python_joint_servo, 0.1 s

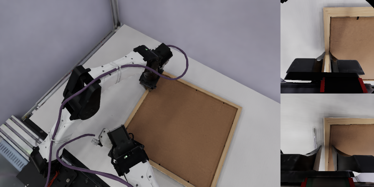R joints 63 119 84 -34 2 -33, 216 83 23, 17 31 -93, 97 8 21, 39. L joints -14 140 123 -58 -5 -18, 492 187 27, 26 2 -96, 8 -100 0, 15. Camera 137 -6 756, 37 26 -89, 57 -82 0
right.servo_j([1.102, 2.070, 1.471, -0.601, 0.032, -0.581])
right.gripper.move(0.039)
left.servo_j([-0.250, 2.444, 2.155, -1.021, -0.084, -0.318])
left.gripper.move(0.015)

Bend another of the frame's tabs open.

right.servo_j([1.012, 2.116, 1.654, -0.849, -0.153, -0.613])
right.gripper.move(0.040)
left.servo_j([-0.250, 2.479, 2.127, -1.044, -0.078, -0.313])
left.gripper.move(0.000)
